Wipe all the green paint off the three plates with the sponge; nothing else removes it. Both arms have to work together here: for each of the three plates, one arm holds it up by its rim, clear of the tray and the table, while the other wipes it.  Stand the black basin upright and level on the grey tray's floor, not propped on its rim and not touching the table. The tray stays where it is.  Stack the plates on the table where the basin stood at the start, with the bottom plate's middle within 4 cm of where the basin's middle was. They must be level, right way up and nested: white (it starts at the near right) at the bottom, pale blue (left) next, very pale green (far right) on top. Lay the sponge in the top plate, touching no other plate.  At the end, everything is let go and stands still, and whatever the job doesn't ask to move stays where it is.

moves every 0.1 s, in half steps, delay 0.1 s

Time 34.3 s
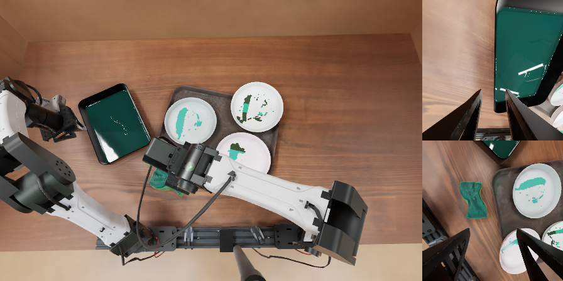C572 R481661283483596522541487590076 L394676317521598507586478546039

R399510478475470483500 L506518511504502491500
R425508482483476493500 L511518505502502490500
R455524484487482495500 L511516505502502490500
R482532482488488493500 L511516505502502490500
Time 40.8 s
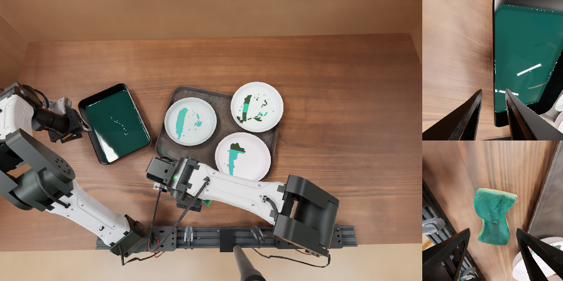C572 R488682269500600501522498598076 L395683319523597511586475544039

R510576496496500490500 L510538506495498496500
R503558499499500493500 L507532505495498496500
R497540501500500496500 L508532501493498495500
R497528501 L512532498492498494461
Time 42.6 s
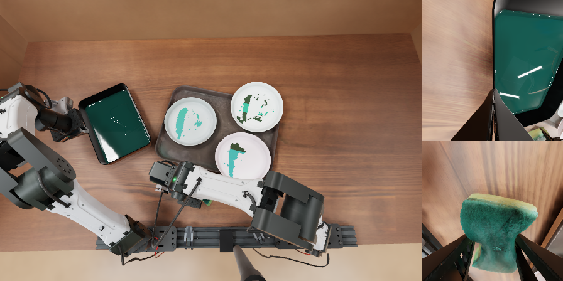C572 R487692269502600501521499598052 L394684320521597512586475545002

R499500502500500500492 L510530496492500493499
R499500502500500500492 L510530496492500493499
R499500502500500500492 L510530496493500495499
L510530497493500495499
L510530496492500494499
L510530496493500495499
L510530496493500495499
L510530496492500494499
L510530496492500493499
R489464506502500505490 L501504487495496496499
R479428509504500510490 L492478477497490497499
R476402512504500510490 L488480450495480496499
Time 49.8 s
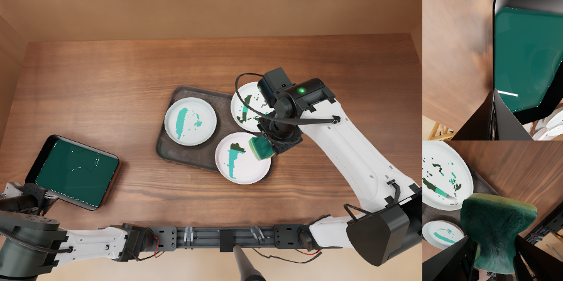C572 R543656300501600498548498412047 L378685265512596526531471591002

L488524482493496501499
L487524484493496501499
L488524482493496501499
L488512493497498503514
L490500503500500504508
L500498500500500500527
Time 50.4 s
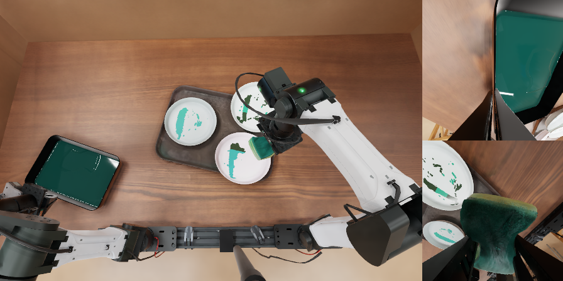C572 R543655300500600498548498412047 L377685266510596526531472591008

L510498497500500496522
L499464491500500500511
L491432485502500505500
L504428500503502508500
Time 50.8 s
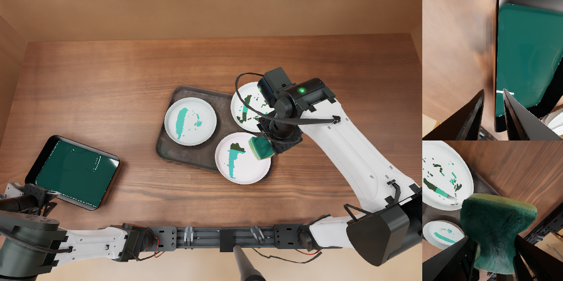C572 R543655300500600498548498412047 L379685265514596525530472591032

L520430515504506512500
L549446522502508505500
L550468520501508503500
L560482522501506498500
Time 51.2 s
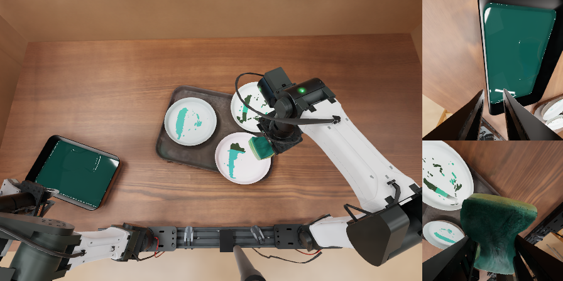C572 R543655300500600498548498412047 L384676266512596525534472590032

L567488525499506497500
L578486532501508498500
L554486522
L554486522500502500500
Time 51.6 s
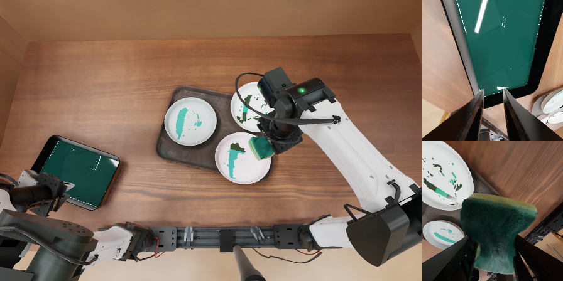C572 R543655300500600498548498412047 L395675271515596524540472587032

L562488528500502500500
L577488534500504500500
L580486533500504500500
L578488532499502497500
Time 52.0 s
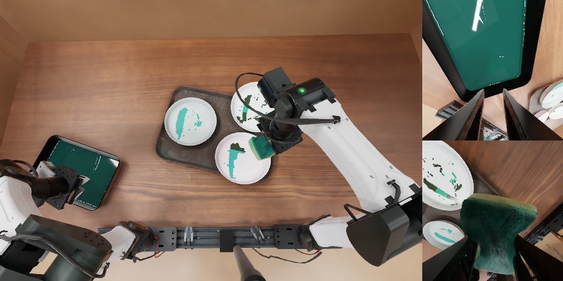C572 R543655300500600498548498412047 L407674276516596522545473585032

L578488532499502497500
L551492519
L551492517498498499500
L561492521498500499500
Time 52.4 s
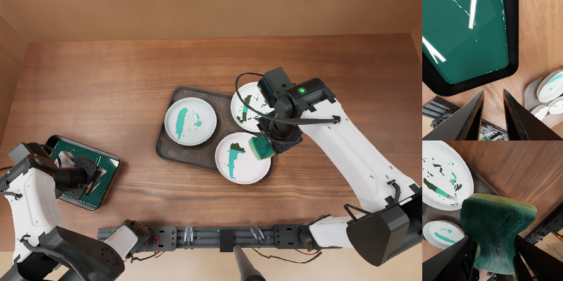C572 R543655300500600498548498412047 L418673281518596521549473583032

L576490527498502499500
L577490523498500499500
L579492519498500499500
L577492517498500499500
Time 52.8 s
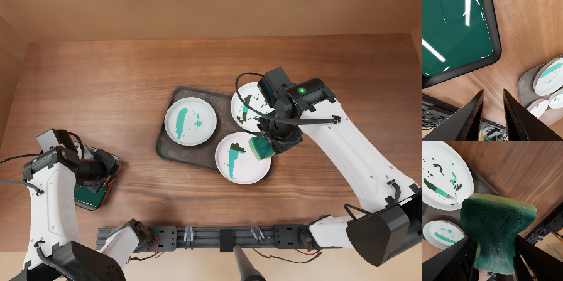C572 R543655300500600498548498412047 L432672285521596519555473579032

L577492512500498500500
L576492510500498500500
L578492506498498499500
L578492504498498499500
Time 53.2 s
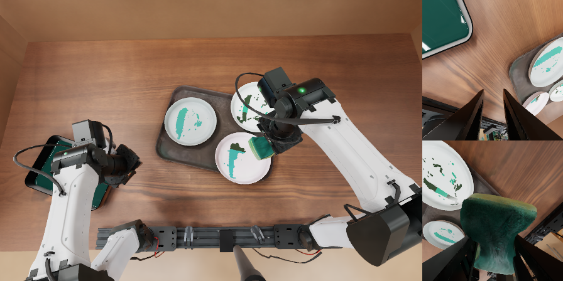C572 R543655300500600498548498412047 L446672287522596517560473575032

L578492500498498499500
L577492497498496499500
L577492492498496499500
L575494490497496501500
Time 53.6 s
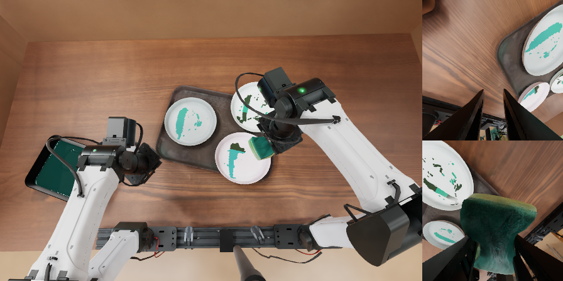C572 R543655300500600498548498412047 L461671287524596514565473571032

L575492490499496502500
L575492490500496500500
L575490492500496500500
L576490494500496500500
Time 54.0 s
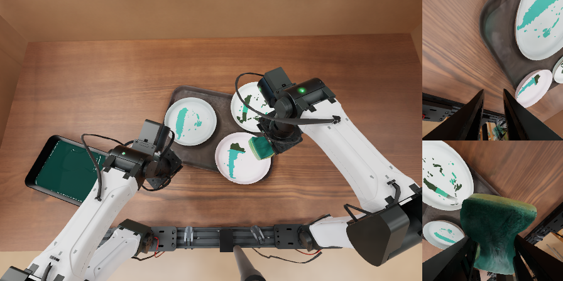C572 R543655300500600498548498412047 L475671283525596512569474568032

L578488500500496500500
L582482506503498499500
L583478508504498500500
L581484507504498500500
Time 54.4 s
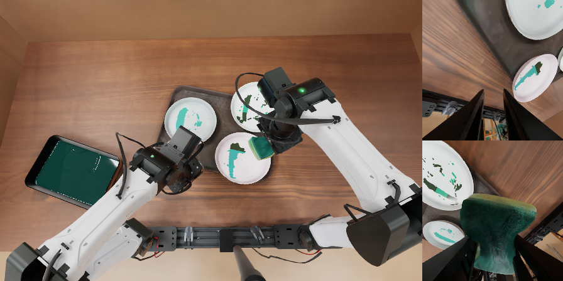C572 R543655300500600498548498412047 L489671280525597508572476565032

L572490508504498500500
L561494510
L549492512503496499500
L537498515503496497500
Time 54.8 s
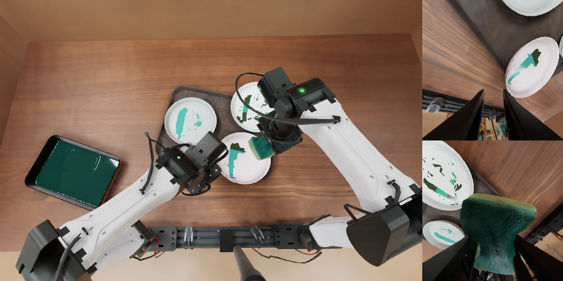C572 R543655300500600498548498412047 L500672278524597507575477563032

L529502518506496496500
L521504517505496498500
L514508512
L511512511
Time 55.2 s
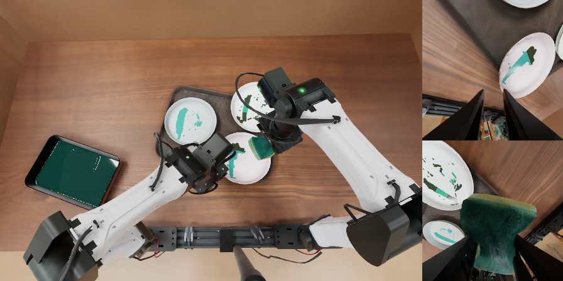C572 R543655300500600498548498412047 L504674280526596509574474563032

L509512510
L508514507
L506514507502498501500
L502512505
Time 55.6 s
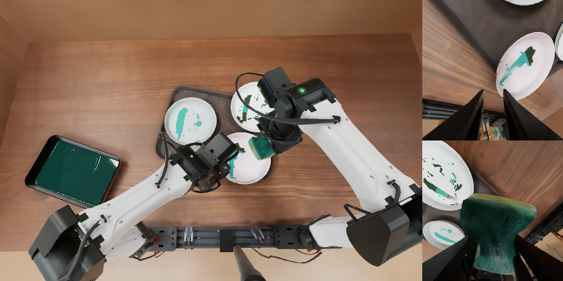C572 R543655300500600498548498412047 L506675281527596510573473563032

L497510501
L497508501
L497506501
L497506501
L497506501
L497504501
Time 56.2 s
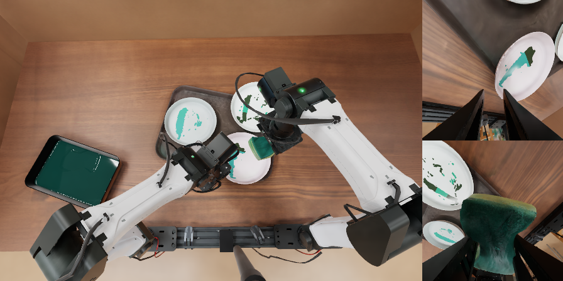C572 R543655300500600498548498412047 L507676282527596510573473563032

hold
hold
hold
L500516496497500501500
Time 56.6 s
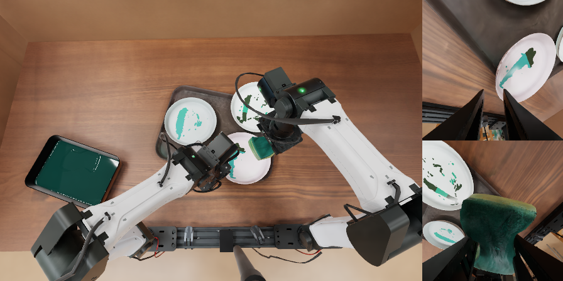C572 R543655300500600498548498412047 L506677282526596510573473563032

L502530490495500502500
L507538494496500500500
L513536501
L514532503499500497500
